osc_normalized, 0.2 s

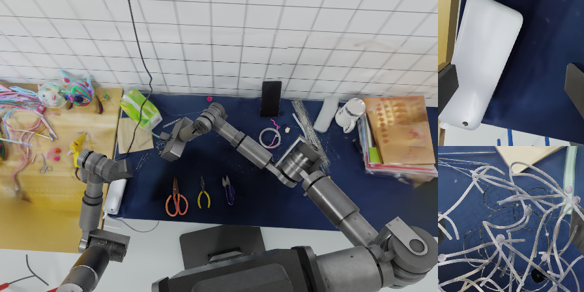R 539 145 70, 15 52 -84, 85 -51 -17, 68. L 439 336 102, 0 0 -100, -1 -100 0, 61. Camera 121 20 1287, 29 -7 -95, -22 -98 0

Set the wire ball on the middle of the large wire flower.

[-0.008, 0.005, -0.035, 0.004, 0.006, -0.001, -0.64, 0.000, 0.000, 0.000, 0.000, 0.000, 0.000, -0.50]
